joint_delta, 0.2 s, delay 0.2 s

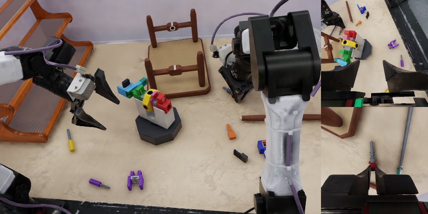R joints 6 115 76 -30 -12 -29, 411 -240 17, 31 24 -92, 61 -79 0, 12. L joints -20 79 57 -48 55 84, 224 97 152, -12 -83 -55, -93 29 -23, 77. Camera -250 -196 701, 65 21 -73, 14 -98 -16

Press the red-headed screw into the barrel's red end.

R500477537434502500488 L500500500500500500501
